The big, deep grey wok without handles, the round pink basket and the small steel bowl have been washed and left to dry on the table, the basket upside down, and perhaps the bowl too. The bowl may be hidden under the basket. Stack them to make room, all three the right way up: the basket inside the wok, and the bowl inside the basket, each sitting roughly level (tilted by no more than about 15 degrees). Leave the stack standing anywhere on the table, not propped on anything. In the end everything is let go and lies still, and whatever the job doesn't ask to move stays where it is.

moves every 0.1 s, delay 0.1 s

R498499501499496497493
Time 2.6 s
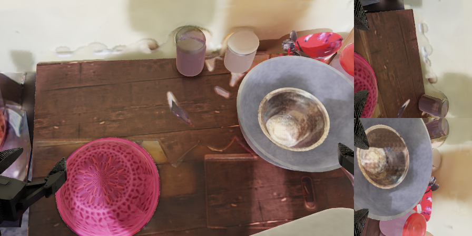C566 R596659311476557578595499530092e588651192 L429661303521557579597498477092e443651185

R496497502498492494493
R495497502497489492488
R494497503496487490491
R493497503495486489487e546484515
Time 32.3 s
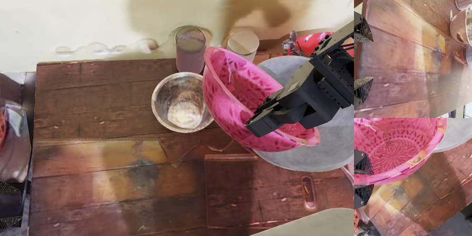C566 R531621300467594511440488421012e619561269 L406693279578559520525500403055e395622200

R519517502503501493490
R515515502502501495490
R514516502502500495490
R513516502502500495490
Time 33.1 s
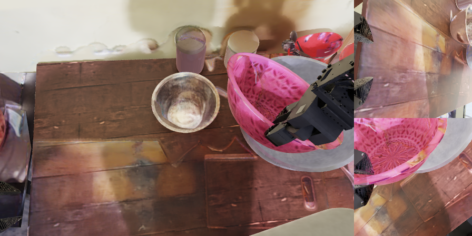C566 R542632301480596519438502422012e623563267 L406693279578559520525500403055e395622200

R506507501501500498490
R506507501
R506506501501500498490
R506506501
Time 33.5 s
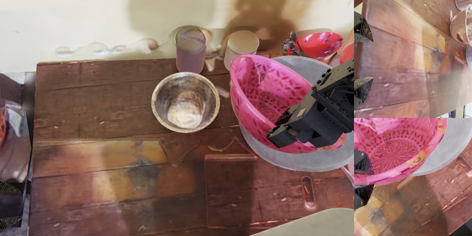C566 R544634301482596520438504422012e623564266 L406693279578559520525500403055e395622200

R504505500
R503504500e500496499
R502502500e499496499
R503501502
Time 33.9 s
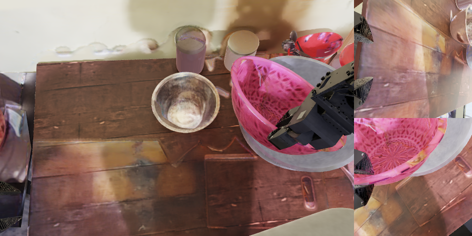C566 R545635301482596520438504422012e624564266 L406693279578559520525500403055e395622200

R502501501
R502501501
hold
hold
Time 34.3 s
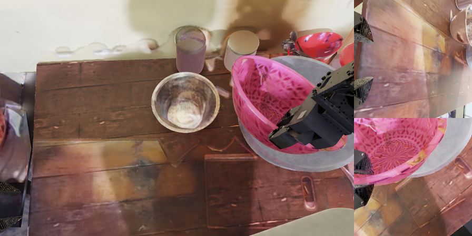C566 R545635301482596520438505422012e624564266 L406693279578559520525500403055e395622200

R508513502502501496490
R515525503503501493490
R517533501503501493490
R517533502503501493490
R510522499501501495490
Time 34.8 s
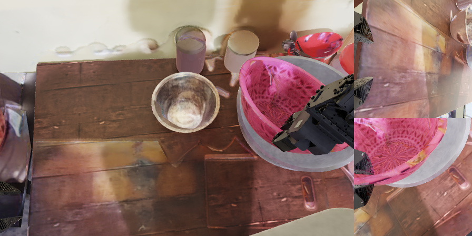C566 R551645303491596525438515423012e624567266 L406693279578559520525500403055e395622200

R508522500501501496490
R510529503503500494490
R508524500501500495490
R504524499501500496490
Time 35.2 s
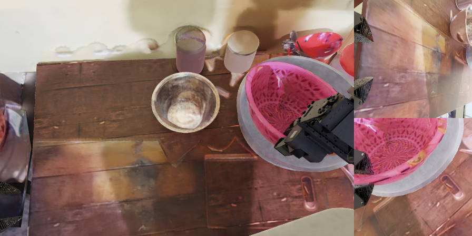C566 R556656304500596528438522425012e624571268 L406693279578559520525500403055e395622200

R505526504502500495490
R504524499500500496490
R503518501501501497490e495514505
R503517502501501497490
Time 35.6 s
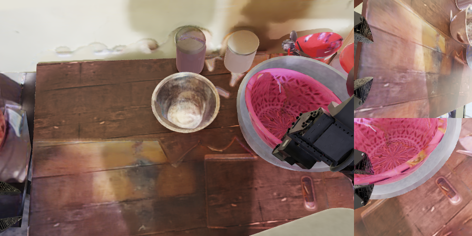C566 R558664306506595531439528426012e622575270 L406693279578559520525500403055e395622200

R500516501500500498490
R500512502501500498490
R501508501
R500507500
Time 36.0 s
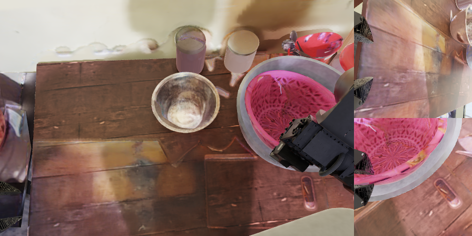C566 R558669306508594532439530426012e621579271 L406693279578559520525500403055e395622200

R500507501500500499490
R500507501
R500506502501500498490
R500506502
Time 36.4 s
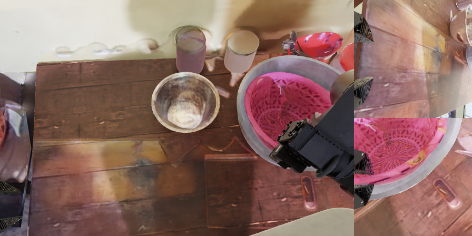C566 R559671307510594533440532427012e620580272 L406693279578559520525500403055e395622200

R500506501
R501507500
R501506499
R501506498
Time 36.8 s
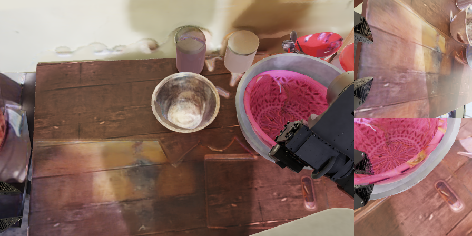C566 R558672308510594534440533427012e620580272 L406693279578559520525500403055e395622200

R501505497
R501505497
R502505497
R502505497
R501505497
R501505497
R502505497
R502505497
R501505497
R501505497
R502505497
R501504496499501499532
R500503495499501499532
R495498489498500499528
R491492486499500500512
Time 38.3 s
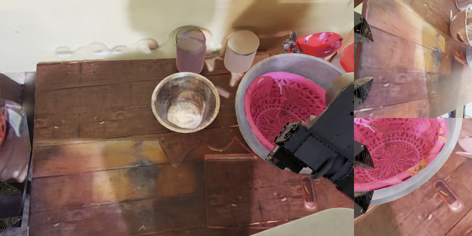C566 R558672306512594533439533428040e619580272 L406693279578559520525500403055e395622200

R488484484
R488479482
R490469487
R493462491
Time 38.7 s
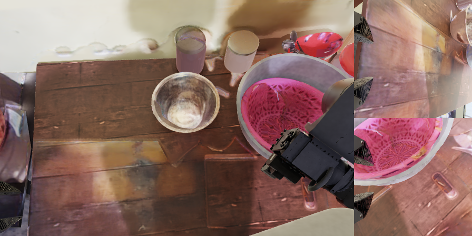C566 R554663299511594532439532427044e618576273 L406693279578559520525500403055e395622200

R495474498
R497491502
hold
hold
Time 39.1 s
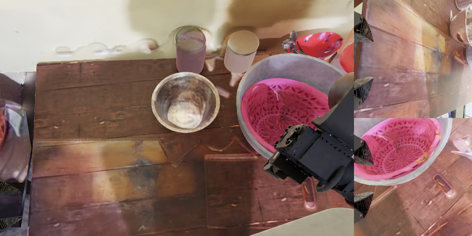C566 R553657299511594533439533427044e618572272 L406693279578559520525500403055e395622200

R501507496494500502500
R503513492489500504500
R505521494487502503506
R505524495487503502506
R503517497492502501505
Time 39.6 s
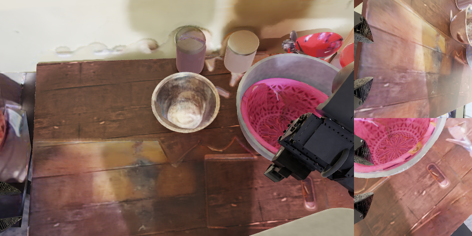C566 R554663296507598518438519424046e619575272 L406693279578559520525500403055e395622200

R501513500
R499513500
R499513500
R499511500
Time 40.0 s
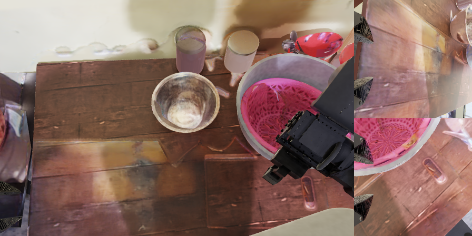C566 R555669296507599514437515424050e618578273 L406693279578559520525500403055e395622200

R499510500
R499510500
R500509500
R500506499
